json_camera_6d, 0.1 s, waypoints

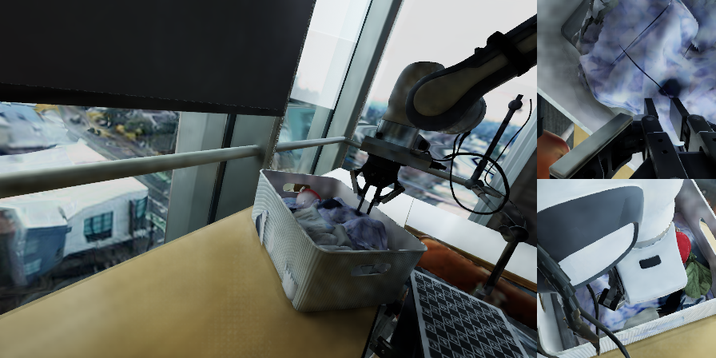R 246 72 665, -25 91 32, -88 -36 32, 19. Camera 408, 25 -90 -35
{"arm": {"position": [0.246, 0.072, 0.665], "rotation": [-0.410, 0.203, -0.889, -0.876, -0.358, 0.323], "gripper": 0.019}}

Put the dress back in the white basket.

{"arm": {"position": [0.247, 0.070, 0.670], "rotation": [-0.406, 0.229, -0.885, -0.879, -0.363, 0.309], "gripper": 0.046}}
